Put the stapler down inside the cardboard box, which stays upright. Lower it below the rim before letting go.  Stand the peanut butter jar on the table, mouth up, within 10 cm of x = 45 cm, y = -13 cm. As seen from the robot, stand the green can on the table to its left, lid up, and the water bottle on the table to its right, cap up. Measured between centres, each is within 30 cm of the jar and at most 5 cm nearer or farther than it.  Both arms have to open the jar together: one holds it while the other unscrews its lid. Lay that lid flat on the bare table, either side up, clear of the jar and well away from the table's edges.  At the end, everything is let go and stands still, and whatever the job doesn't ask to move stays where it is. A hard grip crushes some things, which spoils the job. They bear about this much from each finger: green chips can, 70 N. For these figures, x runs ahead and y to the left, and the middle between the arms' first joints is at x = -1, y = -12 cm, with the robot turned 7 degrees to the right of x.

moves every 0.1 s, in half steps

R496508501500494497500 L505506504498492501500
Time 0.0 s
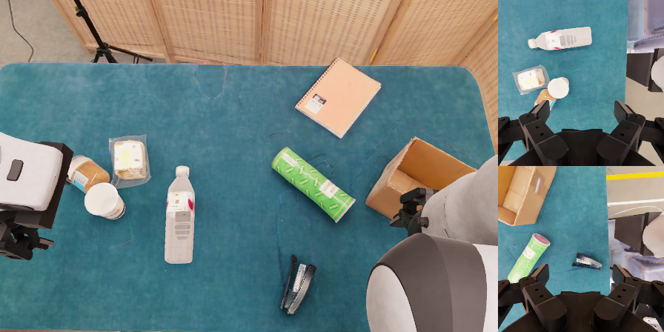C567 R557630268498600497489497401085e548545152 L433627284498600502491502400085e424545164

R492514499500486497500 L510514510494482502500
R480540497500468493500 L523538523487460506500
R472566495499454488500 L538562537480442509500
R460606492498438484500 L558598557473422514500
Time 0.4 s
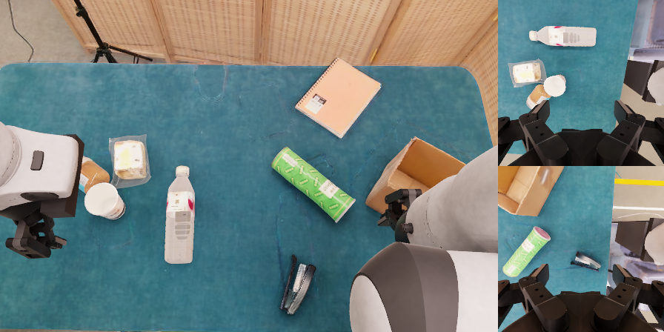C567 R553633269500600499503499400085e549544152 L436630285495600499510499401085e425543170

R453636489499426481500 L572624574467408516500
R446658486498418484500 L580646586465400517500
R445670485497414485500 L586658591465396517500
R444672483495414489500 L587662593468394517500
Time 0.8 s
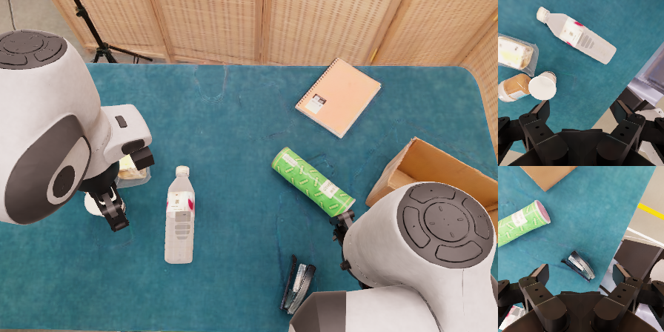C567 R544653268507600503542500409085e552542158 L446649294489598482557491419085e431537197

R441670483494414492500 L588662590471394518500
R441662483497414495500 L580656586473392521500
R443656482498412497500 L572650581476390524500
R453634482497422500500 L558630569480400524500
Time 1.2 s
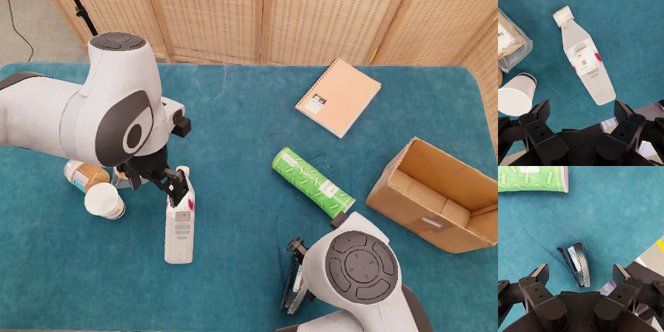C567 R535675266506600507576500435085e552538175 L458671304495594466593492463085e432542230

R460616482497430500500 L549612559482410523500
R476586487496448501500 L536580541485432518500
R486562490497462500500 L527554528489448512500
R495538493497476500500 L519528516495468506500
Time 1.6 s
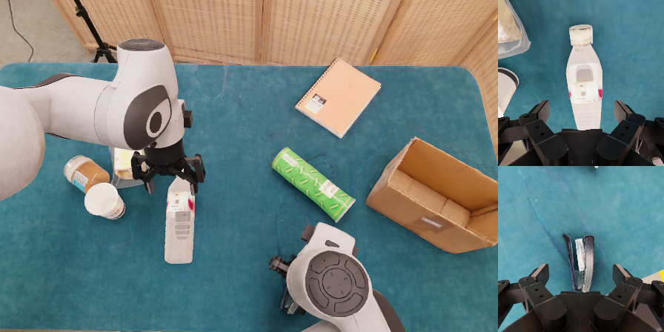C567 R530686264504600508590500456085e549536191 L462683309499591459600499496085e432551246

R500522497497486500500 L514510510497480502500
R503512498499492498500 L512502504498488501500
R504508499 L511502502497492500500
R504508499 L509504499497494500500
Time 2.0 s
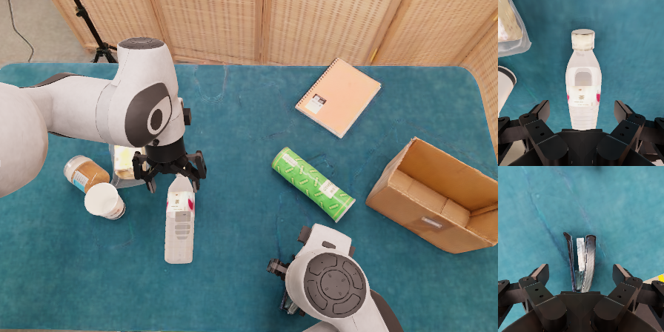C567 R530687264504600508592500460085e549536193 L463684310501591459600500501085e432552247

R504508499 L509504499
R504508499 L506504498
R504508499 L504504499
R503508498 L503504500
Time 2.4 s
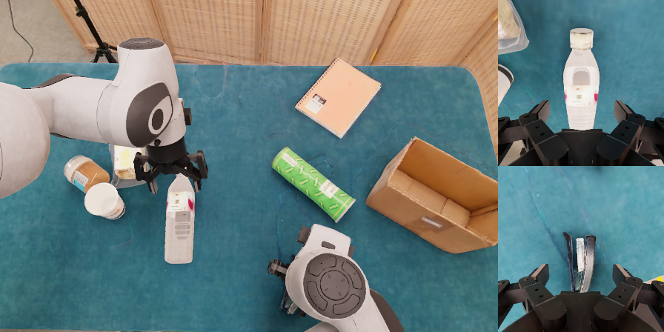C567 R531688264504600508592499461085e549536193 L463684310502591458600500503085e432552247

R502506499
R503504500
hold
hold
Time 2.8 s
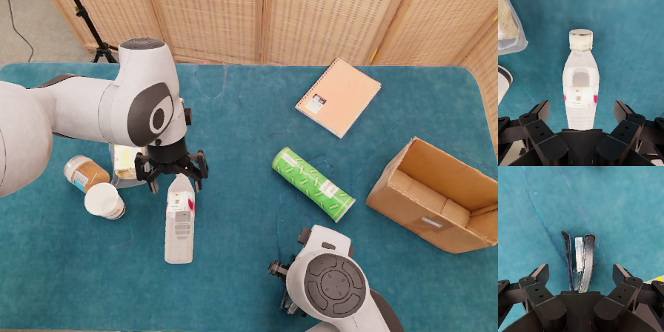C567 R531689263504600508592499461085e549537195 L464685310502591458600500503085e433552248

hold
hold
hold
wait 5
R499508498498500501493 L498508494
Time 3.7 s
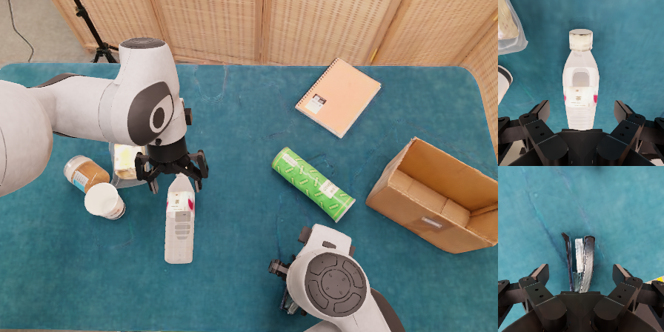C567 R531689264504600508592499461085e549537195 L464684310502590457600500503085e433552248

R498516501498500501493 L498518490
R500534503500500500493 L499544478
R501552504 L497566468
R501568504 L498584462
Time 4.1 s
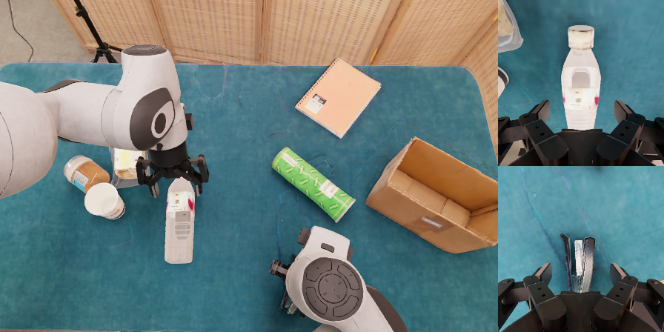C567 R531692264505599510592499461078e548537200 L464689308502590456600500503085e433553249

R499576506 L498592460
R496572508493502505500 L499580464
R495562511493502505500 L498568470
R495546513 L498546480
